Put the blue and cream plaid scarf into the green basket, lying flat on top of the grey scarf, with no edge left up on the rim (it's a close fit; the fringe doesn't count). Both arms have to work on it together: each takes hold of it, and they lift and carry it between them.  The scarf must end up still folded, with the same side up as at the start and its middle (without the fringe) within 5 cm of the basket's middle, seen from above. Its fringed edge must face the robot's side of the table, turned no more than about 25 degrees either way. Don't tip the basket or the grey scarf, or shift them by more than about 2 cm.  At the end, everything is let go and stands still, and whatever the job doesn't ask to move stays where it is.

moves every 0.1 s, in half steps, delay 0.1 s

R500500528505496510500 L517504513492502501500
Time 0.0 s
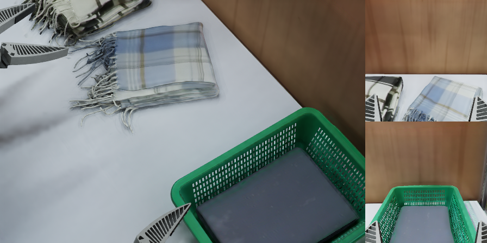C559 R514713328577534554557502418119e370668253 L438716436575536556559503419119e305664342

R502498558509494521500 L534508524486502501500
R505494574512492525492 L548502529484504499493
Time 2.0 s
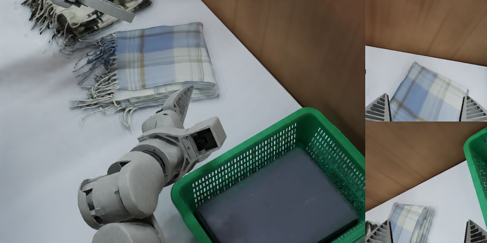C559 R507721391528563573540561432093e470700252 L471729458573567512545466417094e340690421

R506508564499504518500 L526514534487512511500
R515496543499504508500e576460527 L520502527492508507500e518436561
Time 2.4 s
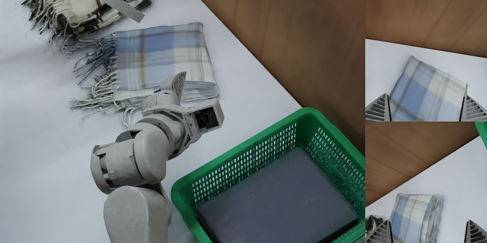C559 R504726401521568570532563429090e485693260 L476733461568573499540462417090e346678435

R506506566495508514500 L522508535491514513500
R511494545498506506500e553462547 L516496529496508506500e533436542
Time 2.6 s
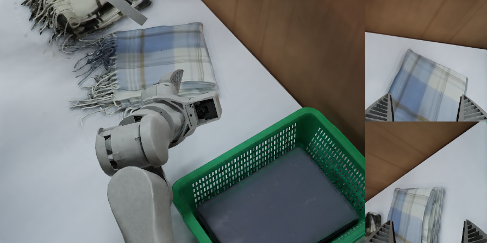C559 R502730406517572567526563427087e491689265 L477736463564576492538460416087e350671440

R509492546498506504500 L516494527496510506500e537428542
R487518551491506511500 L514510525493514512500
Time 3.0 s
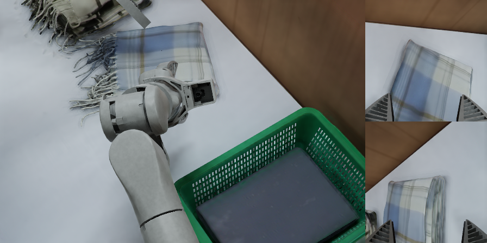C559 R499735414514578562519559421087e501682279 L479741465555581481533458415087e363660448

R488514557488508507500 L522494523495518510500e582426533
R483516547488506505500e528452588 L522484529497516508500
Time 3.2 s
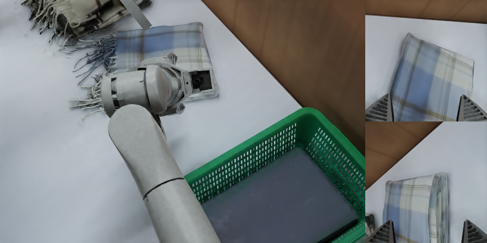C559 R497738419513581557514556418087e504678287 L479745465548584474529457415087e371654451

R492502533494504502500e522458559 L526472530500508500500
R496498528494504500500 L525476516500506498500
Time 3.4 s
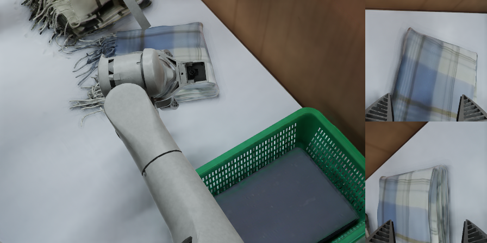C559 R496739423513583554512553416087e506674295 L481743468546584472526457414087e378649453

R491512521490506503500 L508500507500508504500
R483518515490504503500 L508498507500508504500e544460505
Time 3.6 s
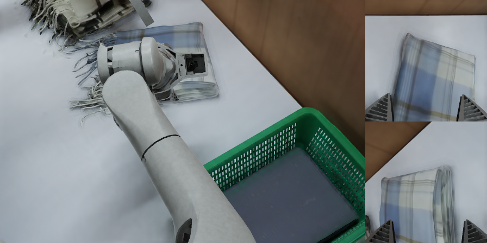C559 R495741425513585551510550414087e507672300 L480745467542585469525457413087e382646454

R489512513494502502500 L510494507498508502500e540460503
R493508510494502502500 L517480517500504500500
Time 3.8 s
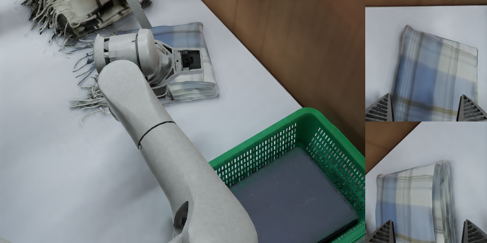C559 R494741426513586549510549413087e506671302 L480745468540586468523456413087e385644454

R492510507494502502500e510466529 L515488511502504500500
R494508506496502500500e510462527 L506498504500504502500
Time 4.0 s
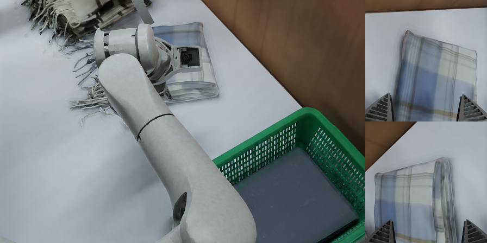C559 R492744426511588547509546412087e507669305 L481744469540586467522457413087e387642454

R503498514498504498500 L504502504500504502500
R499502510 L506500504500504502500
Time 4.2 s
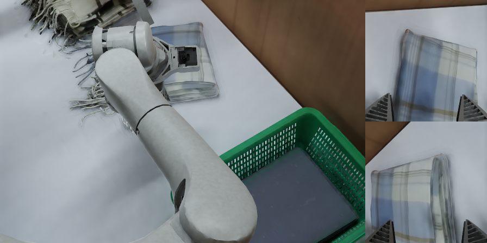C559 R492743427513588547508546411087e507667307 L481745469538586467522457413087e389642454

R494508504496502500500e504474524 L504500502500504502500e526478498
R498508500e507466520 L506498502e518478499
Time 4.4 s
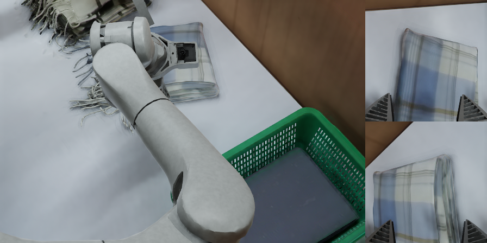C559 R491745427512589545507544410087e508665309 L480747468535587465521456412087e392640454

R507492508 L513486511
R506496504 L506492506
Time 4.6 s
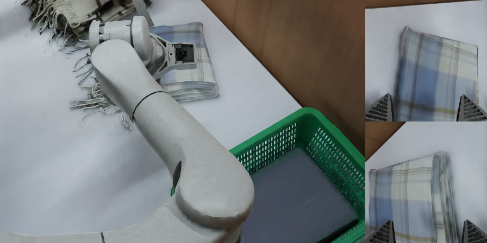C559 R491744428513588545508544411087e508662310 L481745469536587466521457412087e393639454

R502502498
hold
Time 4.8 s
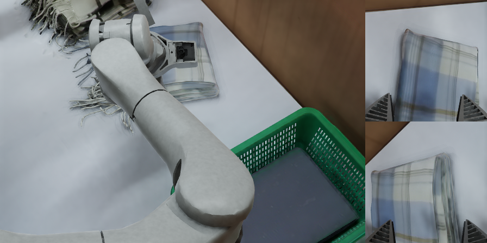C559 R492744428513588545507544411087e508662311 L482745469537587466521457412087e393639453

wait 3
R507520516 L516516495
R514538531 L529536490
R508552526 L525550486
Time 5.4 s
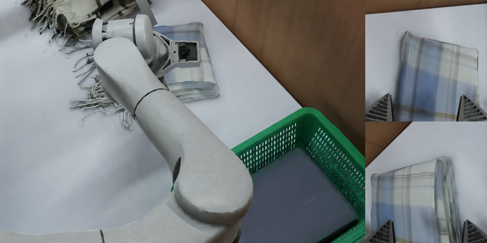C559 R494747431514588545507545411087e507663312 L485747468537586466520457412087e395640453

R499550516 L513552489500502500500
R497542510 L506544494
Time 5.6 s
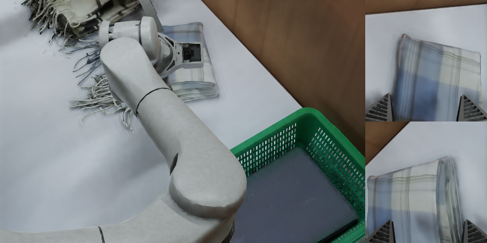C559 R495753433513588545506544411087e505666314 L487753467538586466520457412087e399643452

R497534508 L502536496e526510492
R498528506 L500532498e526506492
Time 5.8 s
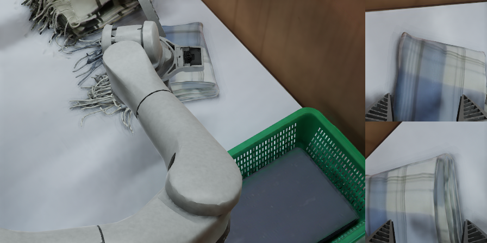C559 R495756434513588545506544411087e504667315 L487757467537586466520457412087e401643451

R496524504 L506518504
R496520502 L504516500
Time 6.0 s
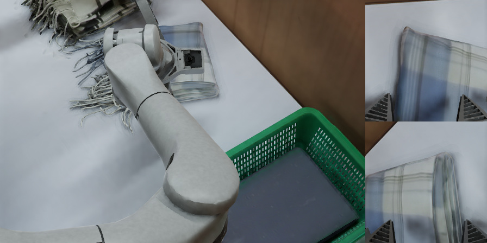C559 R495757434513588545506544411087e504668315 L488758467537586466520457412087e401644451

R496518502 L502516498
R496514502 L498518498
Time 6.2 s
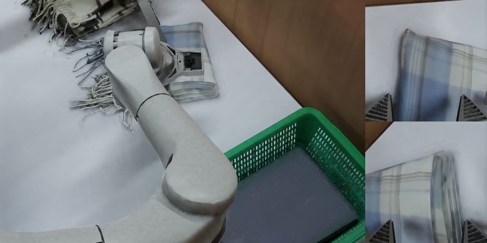C559 R495759434513588545506544411087e503669315 L488759467538586466520457412087e403644451

R496514500 L496516498
R496514500 L494518500
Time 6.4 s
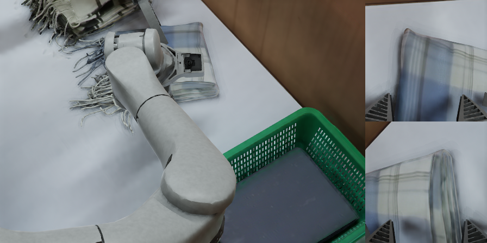C559 R495760434513588545506544411087e503669315 L489760467538586466519456412087e403645450

R496514500 L494518500
R496510500 L496514500
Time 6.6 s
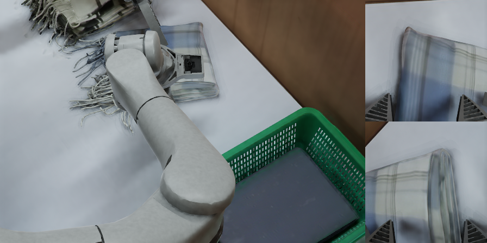C559 R495761434513588545506544411087e503670315 L489761467538586466520457412087e403645450

R496506500500500500495 L494510500500502502495
R498502502500500500495 L494506500500502502495
